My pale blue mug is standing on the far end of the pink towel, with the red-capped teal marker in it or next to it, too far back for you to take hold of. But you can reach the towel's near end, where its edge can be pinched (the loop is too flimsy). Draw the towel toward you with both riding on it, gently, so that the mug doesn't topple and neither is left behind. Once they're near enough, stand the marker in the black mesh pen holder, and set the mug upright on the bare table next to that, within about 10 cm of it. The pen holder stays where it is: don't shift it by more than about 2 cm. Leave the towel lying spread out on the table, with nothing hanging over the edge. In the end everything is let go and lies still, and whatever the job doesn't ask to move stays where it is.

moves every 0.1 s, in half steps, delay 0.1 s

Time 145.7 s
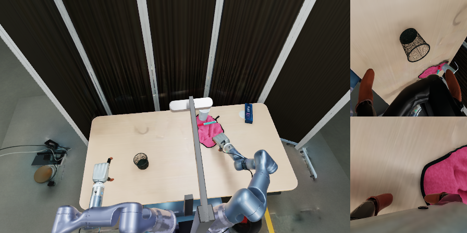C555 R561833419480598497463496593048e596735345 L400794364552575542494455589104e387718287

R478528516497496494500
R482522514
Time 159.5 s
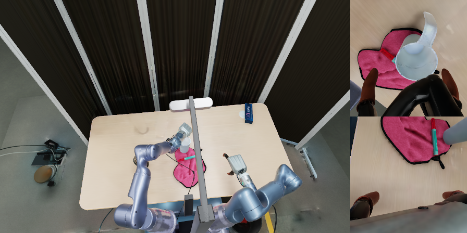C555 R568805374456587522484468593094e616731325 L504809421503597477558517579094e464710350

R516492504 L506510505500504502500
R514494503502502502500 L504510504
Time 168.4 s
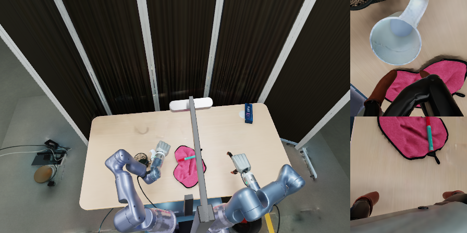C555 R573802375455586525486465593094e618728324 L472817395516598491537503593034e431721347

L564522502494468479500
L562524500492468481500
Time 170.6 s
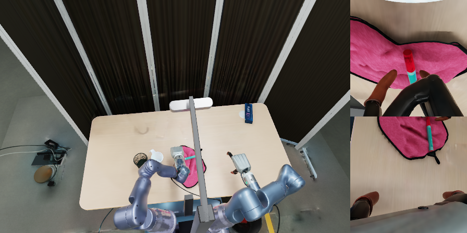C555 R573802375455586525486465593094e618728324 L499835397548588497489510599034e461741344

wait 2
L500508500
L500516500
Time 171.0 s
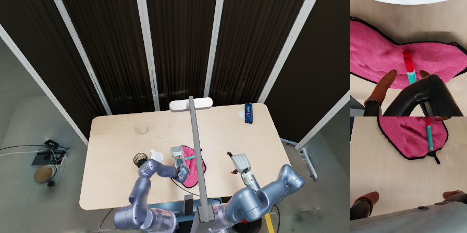C555 R573802375455586525486465593094e618728324 L499835398548588497489509599034e461741344

L502532496
L502542496
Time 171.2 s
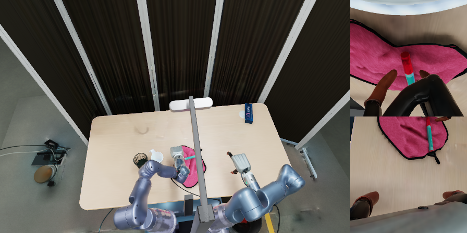C555 R573802375455586525486465593094e618728324 L499837398548588498488509599034e461742343

L503536494
L503526494
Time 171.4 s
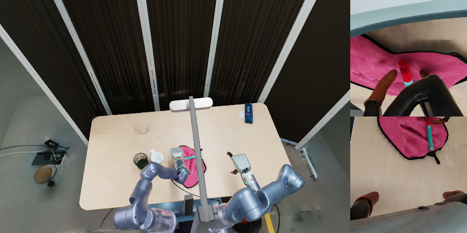C555 R573802375455586525486465593094e618728324 L499840398548588498488509599034e463745341

L502514496e512500497
L500508496e510494501
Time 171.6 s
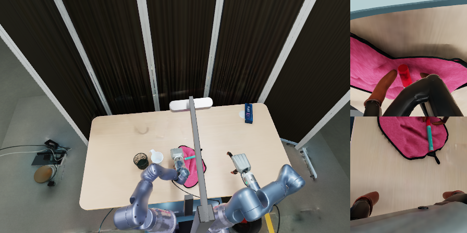C555 R573802375455586525486465593094e618728324 L499842398548588498488509599034e464746341

L500504496498500500467
L502502496498500500467
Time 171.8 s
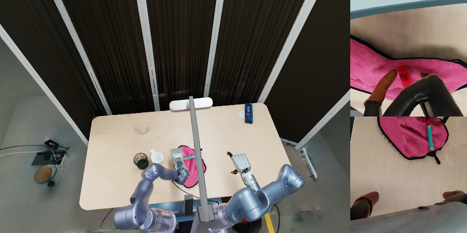C555 R573802375455586525486465593094e618728324 L499843398548588498488509599023e465745341

L502502496498500500493
L502500498500500500493
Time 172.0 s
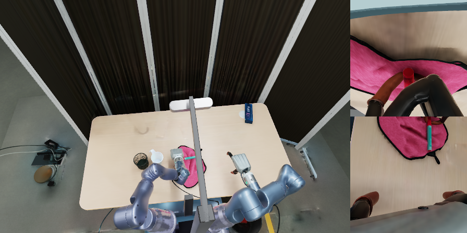C555 R573802375455586525486465593094e618728324 L499843398548588497488510599012e465745341

L502500498500500500493
L500492500
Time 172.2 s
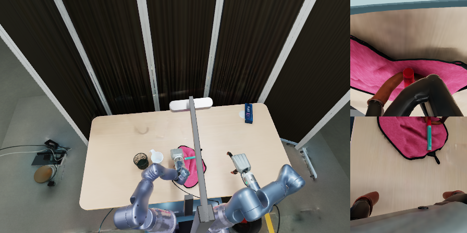C555 R573802375455586525486465593094e618728324 L499843398548588497488510599012e465745341

L500486500
L500464502
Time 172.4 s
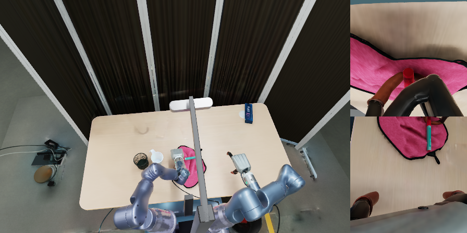C555 R573802375455586525486465593094e618728324 L499842397548588497488510599012e465744341

L498448502
L497448506
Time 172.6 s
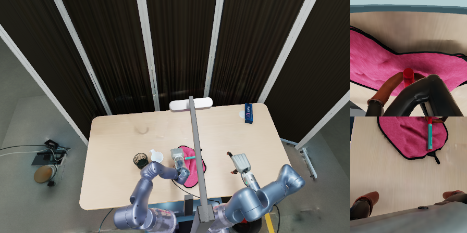C555 R573802375455586525486465593094e618728324 L500839397548588496489510599012e463742343

L495456506
L498476504
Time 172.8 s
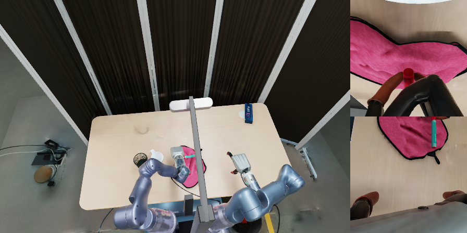C555 R573802375455586525486465593094e618728324 L499834397548588497488510599012e462739345

L500490504
Le506490503
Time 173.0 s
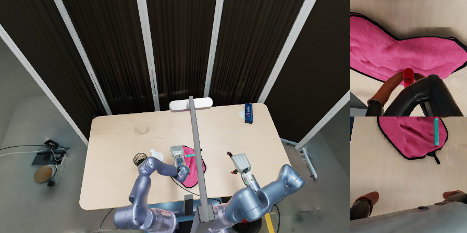C555 R573802375455586525486465593095e618728324 L499832397548588497488510599012e461737346

hold
hold
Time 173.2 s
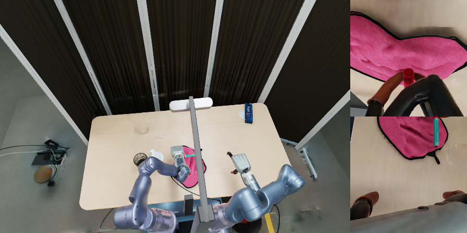C555 R573802375455586525486465593095e618728324 L500832397548588497488510599012e462737346

hold
hold
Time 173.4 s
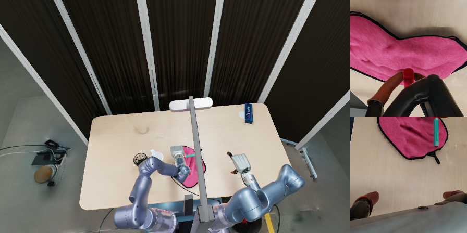C555 R573802375455586525486465593095e618728324 L500832397548588497488510599012e462736346

L488490503500500504493
L478482504501502510493
L453460511504506522493
